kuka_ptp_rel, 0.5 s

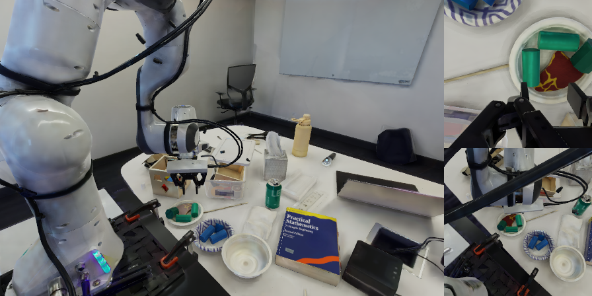R joints 5 27 5 -150 -34 177 -6, 376 120 121, -1 0 -100, -74 67 1, 47. Camera -16 -470 649, 63 65 -44, 71 -70 -2

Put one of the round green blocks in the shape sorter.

PTP_REL {A1 2.90, A2 3.38, A3 -3.25, A4 1.28, A5 -0.23, A6 2.80, A7 0.11}
GRIP(46.3)
